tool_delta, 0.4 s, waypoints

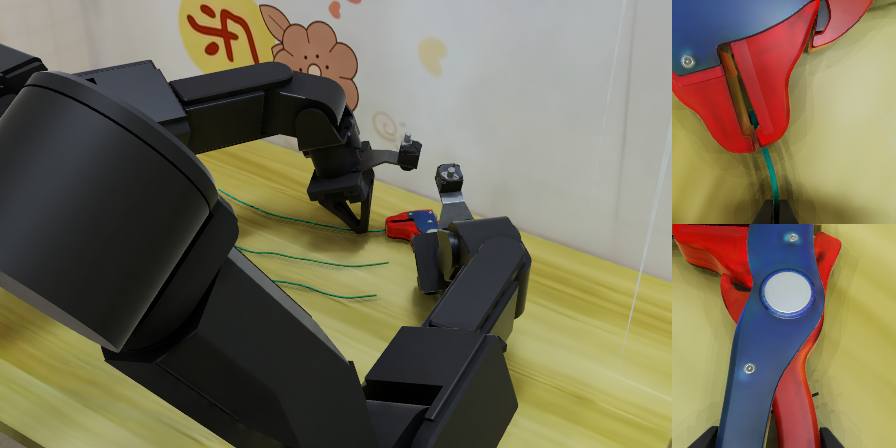R 128 718 932, -13 71 70, 98 -1 18, 37. L 30 718 1024, 30 95 -3, -18 2 -98, 2. Camera 736, 0 57 82, 100 0 0

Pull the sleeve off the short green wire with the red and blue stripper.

R505505494500500500463 L496502489500500500498
